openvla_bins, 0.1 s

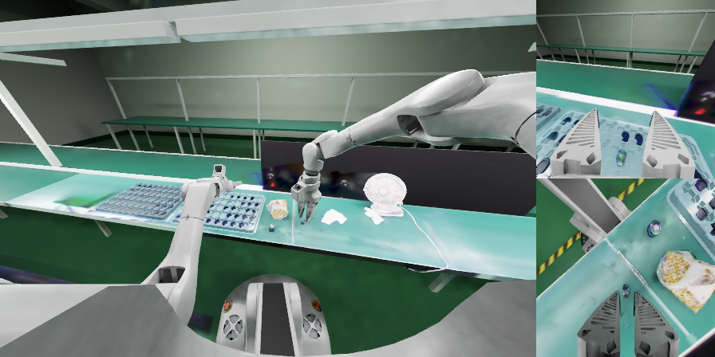R 175 186 747, -1 87 50, -61 -40 68, 32. L -219 26 877, -1 -4 100, 100 -2 1, 119. Base. Camera 570, 0 -87 -50

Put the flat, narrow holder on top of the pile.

127 130 129 129 126 127 67 128 128 128 128 128 128 253 128 128 128
